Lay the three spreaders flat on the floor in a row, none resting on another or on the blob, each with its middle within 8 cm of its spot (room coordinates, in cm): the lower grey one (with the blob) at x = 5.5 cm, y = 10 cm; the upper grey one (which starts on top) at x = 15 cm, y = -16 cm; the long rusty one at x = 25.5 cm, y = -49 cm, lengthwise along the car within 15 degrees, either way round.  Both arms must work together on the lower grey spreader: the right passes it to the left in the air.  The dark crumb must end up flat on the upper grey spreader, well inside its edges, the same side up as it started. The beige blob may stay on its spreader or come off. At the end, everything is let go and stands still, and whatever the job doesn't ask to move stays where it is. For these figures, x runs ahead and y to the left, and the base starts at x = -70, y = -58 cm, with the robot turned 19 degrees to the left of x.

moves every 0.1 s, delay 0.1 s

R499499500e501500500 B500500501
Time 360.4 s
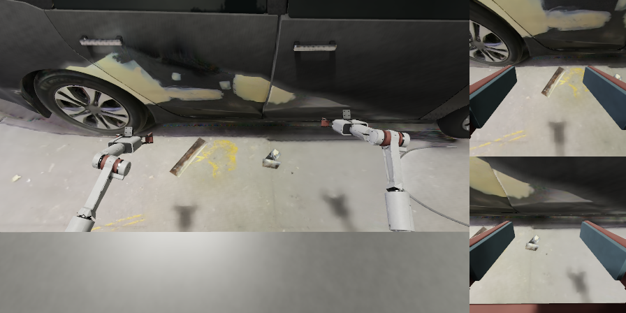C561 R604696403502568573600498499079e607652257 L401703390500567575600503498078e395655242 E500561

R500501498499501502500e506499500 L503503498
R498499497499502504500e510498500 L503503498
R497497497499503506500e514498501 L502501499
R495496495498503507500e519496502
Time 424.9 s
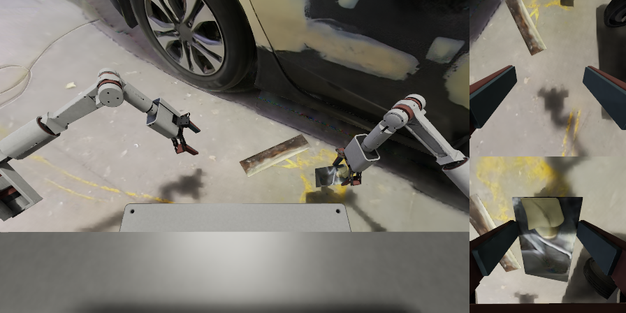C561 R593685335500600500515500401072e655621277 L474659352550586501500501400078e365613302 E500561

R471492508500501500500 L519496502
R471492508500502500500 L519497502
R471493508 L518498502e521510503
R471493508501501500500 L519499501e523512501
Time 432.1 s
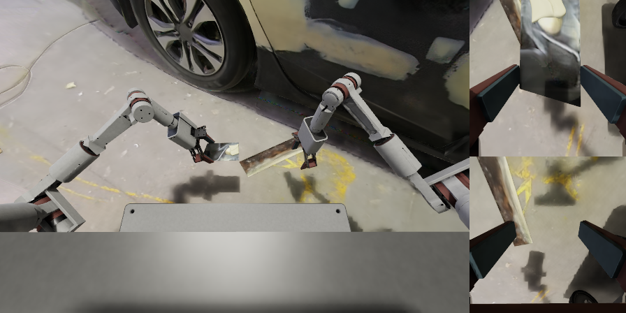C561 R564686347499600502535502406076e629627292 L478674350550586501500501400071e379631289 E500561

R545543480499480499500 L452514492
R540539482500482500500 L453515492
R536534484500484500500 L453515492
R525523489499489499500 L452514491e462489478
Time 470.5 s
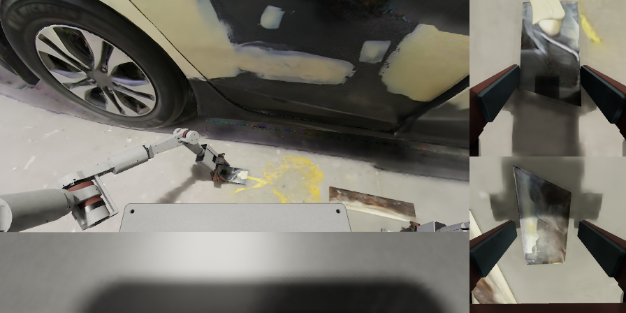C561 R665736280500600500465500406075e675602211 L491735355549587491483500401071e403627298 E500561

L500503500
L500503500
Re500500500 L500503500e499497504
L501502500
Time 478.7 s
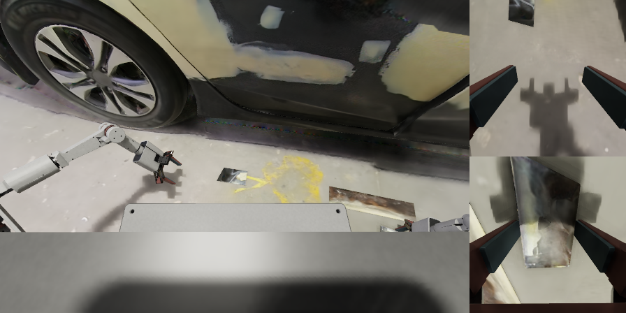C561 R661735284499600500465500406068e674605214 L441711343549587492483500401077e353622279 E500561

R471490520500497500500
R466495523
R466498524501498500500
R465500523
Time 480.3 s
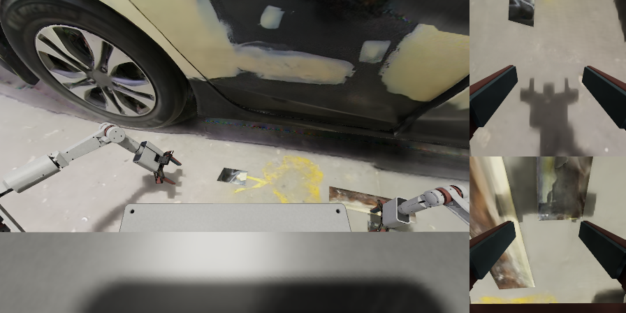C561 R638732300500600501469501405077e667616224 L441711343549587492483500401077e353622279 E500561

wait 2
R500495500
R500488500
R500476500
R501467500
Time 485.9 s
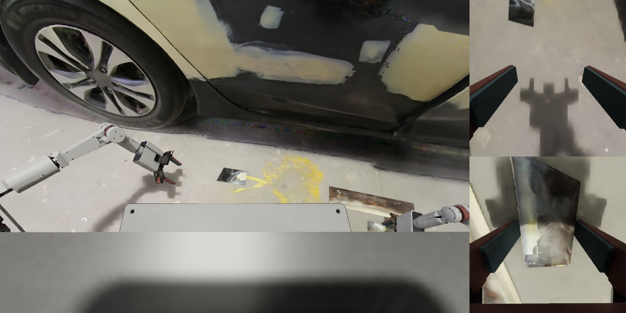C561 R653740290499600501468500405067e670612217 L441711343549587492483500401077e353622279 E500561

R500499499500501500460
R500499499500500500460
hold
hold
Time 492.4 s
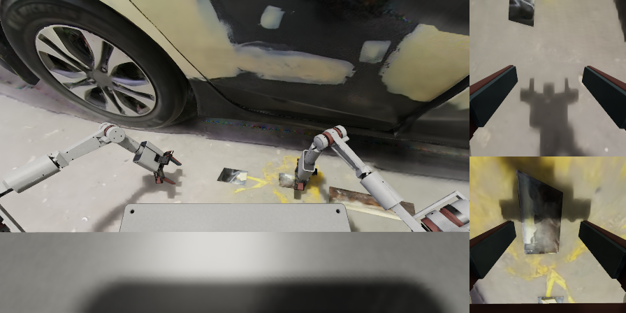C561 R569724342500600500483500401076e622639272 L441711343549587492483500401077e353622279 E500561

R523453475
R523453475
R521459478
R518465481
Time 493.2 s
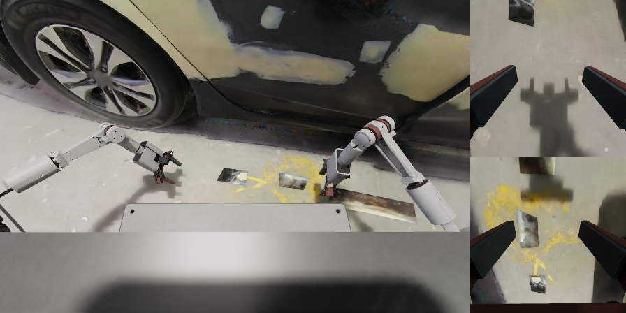C561 R582698327500600501483501401076e638635263 L441711343549587492483500401077e353622279 E500561

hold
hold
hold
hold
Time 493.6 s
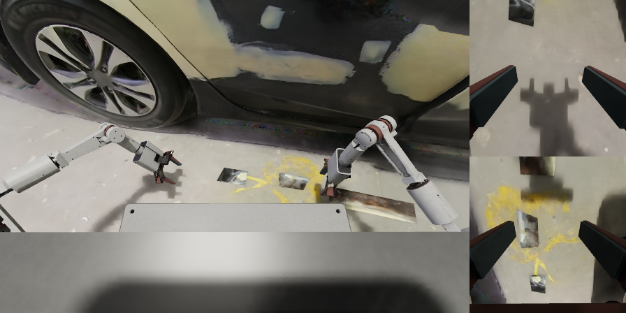C561 R582698327500600501483501401076e638635263 L441711343549587492483500401077e353622279 E500561

hold
hold
hold
hold
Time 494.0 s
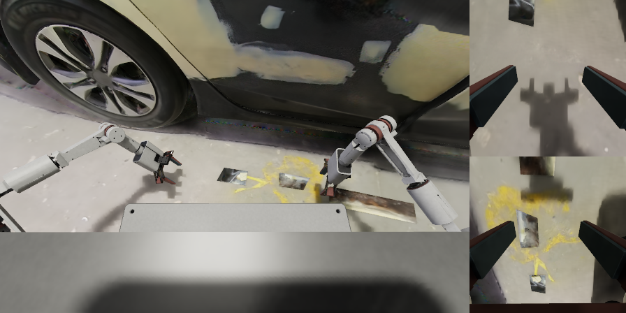C561 R582698327500600501483501401076e638635263 L441711343549587492483500401077e353622279 E500561

hold
hold
hold
hold
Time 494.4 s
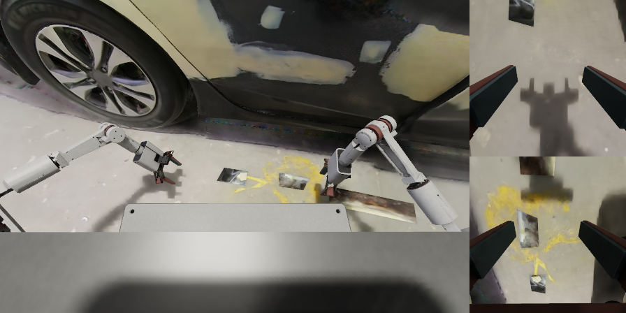C561 R582698327500600501483501401076e638635263 L441711343549587492483500401077e353622279 E500561

done
